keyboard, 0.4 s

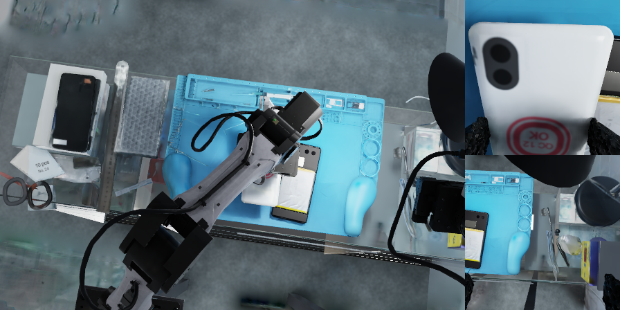R 327 820 99, 5 88 48, 99 0 -10, 94. L 65 1081 188, 0 100 2, 99 1 -14, 72. Camera 1142, 0 98 18, 100 0 0

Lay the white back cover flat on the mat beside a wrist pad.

L> a39 f6 w12 q2 x5
